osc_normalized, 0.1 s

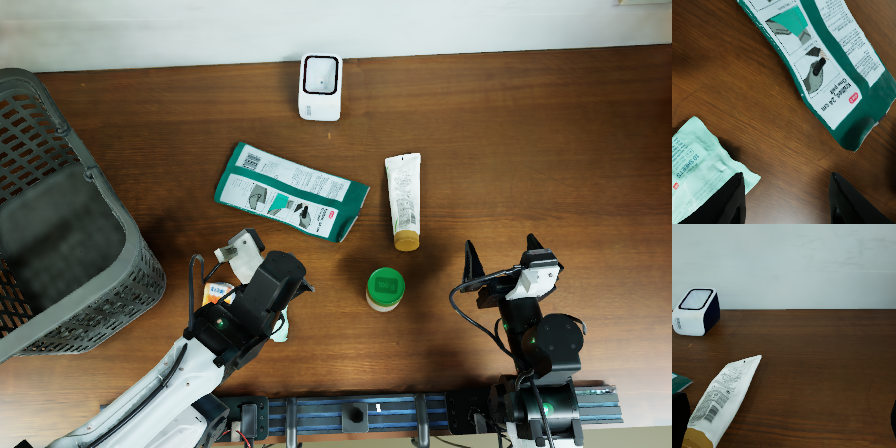R 244 -236 182, 99 9 -11, 9 -100 -2, 97. L 244 119 113, 64 -12 -76, 39 -80 46, 42. Camera 21 16 906, 35 1 -94, -3 -100 -2

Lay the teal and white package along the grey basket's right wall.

[0.000, 0.000, 0.000, 0.000, 0.000, 0.000, -1.00, 0.030, -0.076, -0.009, -0.134, -0.073, 0.098, 0.17]
